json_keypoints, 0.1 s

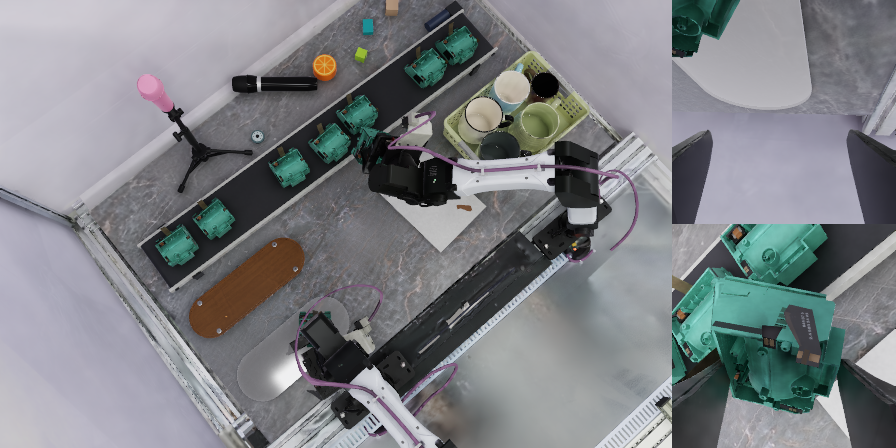R 402 -32 132, 79 -28 -54, -54 -74 -41, 68. L 134 396 82, 14 29 -95, -98 14 -10, 82. Camera 138 300 1402, 15 -12 -98, -62 -78 0
{"right": {"points": [307.0, 1.2, 196.7, 425.9, 0.4, 149.8, 378.7, -64.4, 113.6]}, "left": {"points": [117.5, 360.5, 196.0, 83.7, 403.0, 77.4, 184.5, 388.1, 87.5]}}

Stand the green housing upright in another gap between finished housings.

{"right": {"points": [335.4, -36.9, 238.5, 439.8, -49.8, 172.2, 395.7, -87.8, 142.4]}, "left": {"points": [117.5, 360.5, 196.0, 83.5, 402.9, 77.3, 184.7, 388.0, 87.5]}}
